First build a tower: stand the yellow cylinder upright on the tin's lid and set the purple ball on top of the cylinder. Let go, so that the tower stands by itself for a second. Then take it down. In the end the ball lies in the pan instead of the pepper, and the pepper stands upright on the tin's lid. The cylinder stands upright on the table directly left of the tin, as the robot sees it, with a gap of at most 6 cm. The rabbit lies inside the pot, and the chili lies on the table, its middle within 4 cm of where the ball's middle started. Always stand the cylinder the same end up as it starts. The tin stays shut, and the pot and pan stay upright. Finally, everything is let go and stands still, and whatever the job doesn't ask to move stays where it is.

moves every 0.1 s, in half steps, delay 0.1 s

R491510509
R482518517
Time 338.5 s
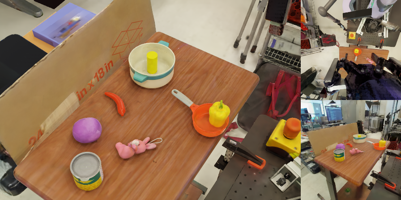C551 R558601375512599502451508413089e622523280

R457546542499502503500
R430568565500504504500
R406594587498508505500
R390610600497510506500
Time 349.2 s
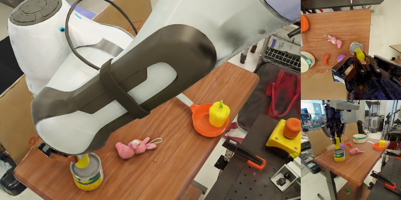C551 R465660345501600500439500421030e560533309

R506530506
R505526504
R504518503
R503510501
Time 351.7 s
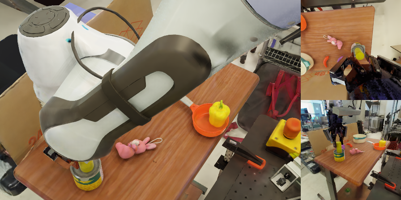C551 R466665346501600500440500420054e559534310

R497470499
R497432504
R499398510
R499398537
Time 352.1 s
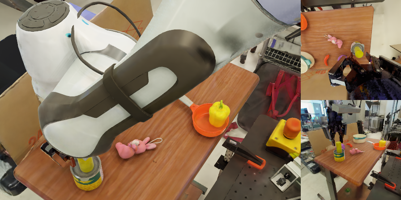C551 R465661346499600501440500420054e561533309

R496412564
R492474604498500496534
R487534632497500495534
R482598628497500495531
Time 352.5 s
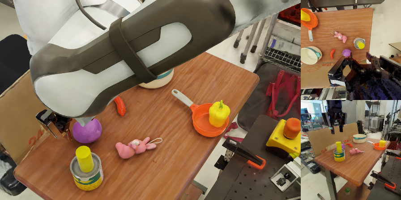C551 R466648355498600501440500420062e565531310

R477642613496500493522
R468656579496500497513
R464654551
R465624528
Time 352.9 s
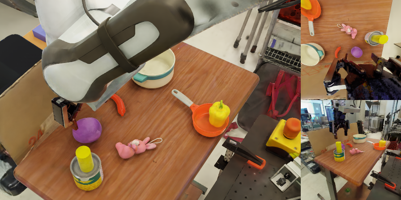C551 R467664370500600501440501420089e557538318

R468596517
R472566511
R473546510
R474530507
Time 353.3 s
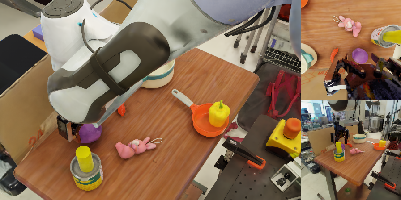C551 R466679372501600500440501420088e550546322

R476520506
R478514505
R480512504
R480512504
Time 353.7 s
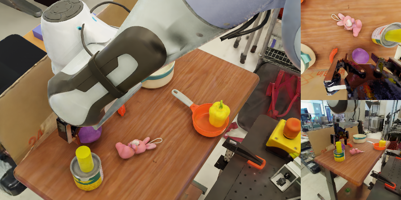C551 R465680373500600500440500420088e549547322

R484512504
R488512502
R494508501
hold
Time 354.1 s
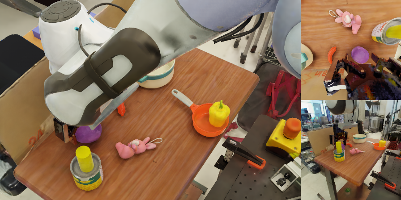C551 R463681373499600500440500420088e548549323

hold
R503494496
R503494496
R504496495
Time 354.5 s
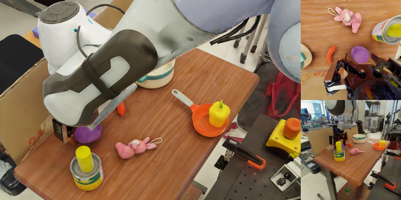C551 R462682373499600500440500420088e547550323

R505496497
R505496497
R505496497
R505496497
R505496497
R505496497499502498460
R505498497499502498460
R505498497499502498460
R504498500501500497460
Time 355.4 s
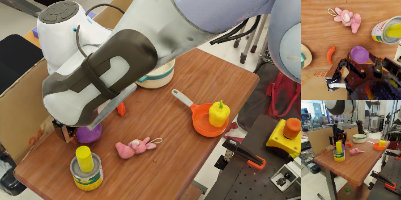C551 R462682373500600500440500420066e547549323

R504498500502500499460
R503500501502500499460
R503502501502500499460
R503502501502500499460
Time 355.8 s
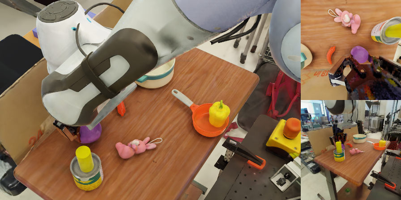C551 R462681373500600499440499420054e547549323

R504488503502502499460
R504474503
R505432497
R504396491
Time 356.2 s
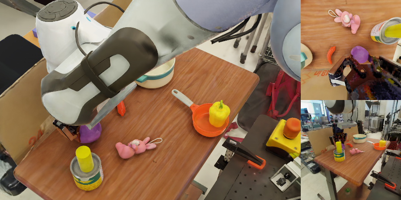C551 R462680373500600499440499420054e548548322

R508358473
R510334456
R517338427
R524348405
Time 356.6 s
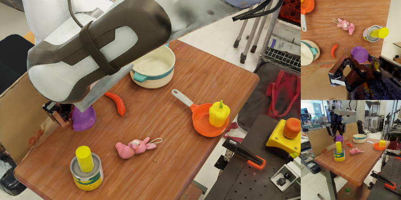C551 R461658367500600498440498420054e556539317

R529394389
R532434383
R529492407
R524534435
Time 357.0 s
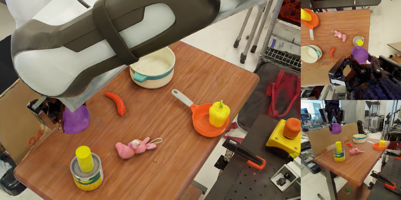C551 R463644352500600498440498420054e564531309

R516552471
R504556498505500502490
R494546510506500503490
R485538515507500505490
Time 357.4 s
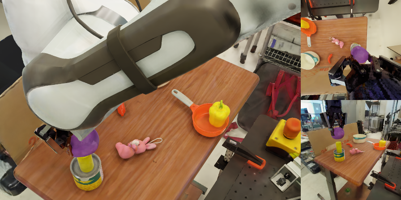C551 R468650344502600497439499420054e566530307

R483526516507500505490
R482518517507500505490
R482512517506500503490
R482508517506500503490
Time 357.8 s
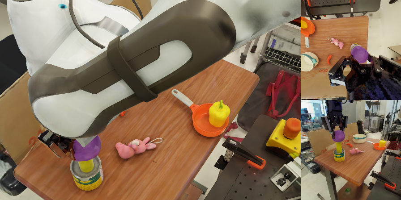C551 R468652344502600497439499420054e565530307

R482508517506500503490
R482508517506500503490
R484508513505500504490
R487506509
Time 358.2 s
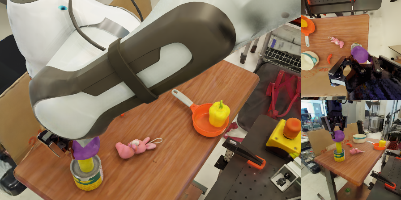C551 R467652345501600499440500420054e565530307

R491504505
R495500503
R496498502
R496496500
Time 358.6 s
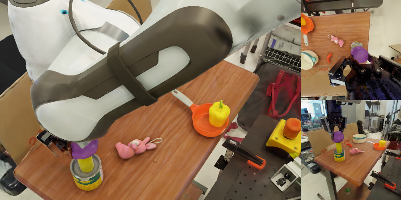C551 R466653346500600500440500420054e564531308

R498498501
R500498500
hold
hold
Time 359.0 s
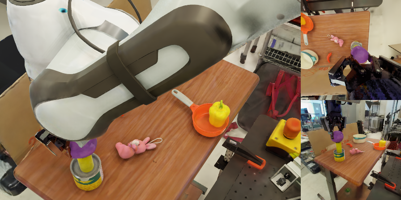C551 R466653346500600500440500420054e564531308

R502502499499500498535
R502502499499500498535
R502502499499500498535
R502500499499500498527
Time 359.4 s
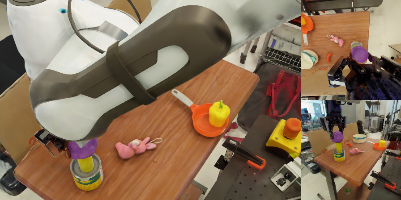C551 R466653346500600500440500420066e564531308

R502484499500500500518
R502468499500500500509
R510440501
R519414501
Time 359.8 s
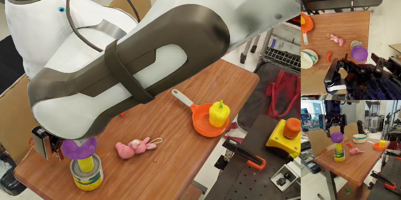C551 R465651346499600500440500420088e565530308

R555418518
R588430532
R632460551
R667488562
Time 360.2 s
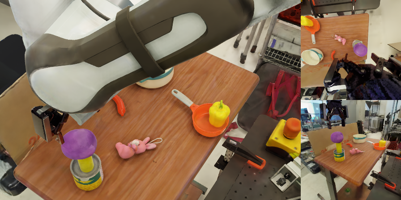C551 R470641351499600500438500422088e572527307

R690506566499496498488
R694514566500494500488
R690518561500494504490
R684522560501494506500
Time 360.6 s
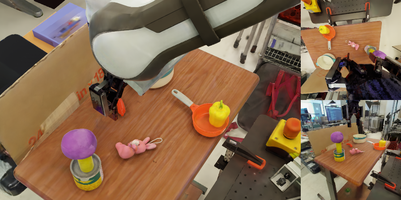C551 R496643364503600499437501422076e583523306

R681528557501494506500
R676532557501494506500
R670544554502492508500
R663556553502492508500
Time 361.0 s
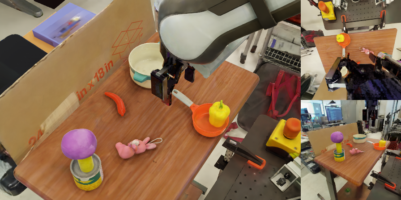C551 R521648376503600499437501422076e592521306

R635580541502492508500
R611600529503494505500
R567610511503494505500
R535618502502494504500
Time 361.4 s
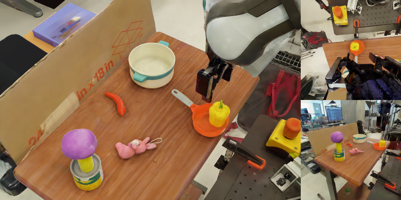C551 R540660383502600500438501422076e592522309

R512604496500494504500
R503588496500496504500
R499562498
R496544497501498506500
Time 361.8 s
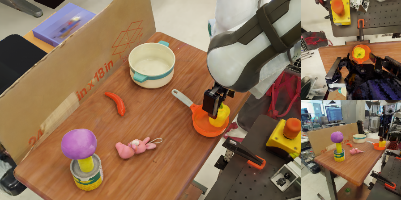C551 R542674383503600499439501421076e585525315

R494522497501498506500
R495510498501498506500
R495502498501498506500
R493498499501498506500
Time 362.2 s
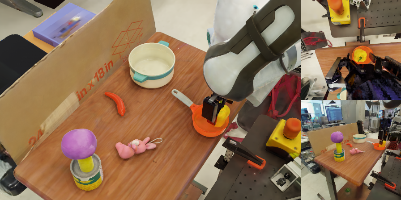C551 R542677383503600499439501421076e582526317

R493498499501498506500
R493498499501498506500
R497498499
R498500496
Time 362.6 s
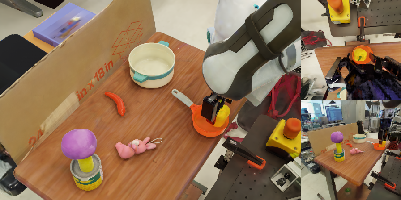C551 R542677383501600499439500421076e582526317

R500500496
R502500495
R503500494
R504500495
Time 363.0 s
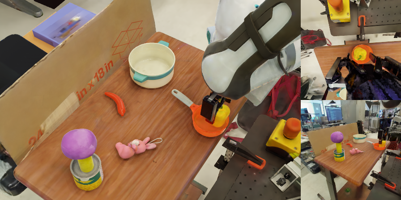C551 R541677384500600500439500420076e582526317

R503500496
hold
hold
hold
